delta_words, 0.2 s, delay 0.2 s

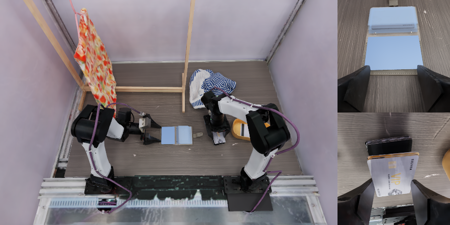R 224 932 402, 15 99 0, 98 -15 15, 53. L -68 939 418, 98 19 0, 0 0 -100, 71. Camera 968, -2 87 50, 100 2 0

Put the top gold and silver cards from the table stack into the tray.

R right 51 up 49 away 8 tipaway 1 cw 5 tipleft 1 close 11 L right 0 close 1
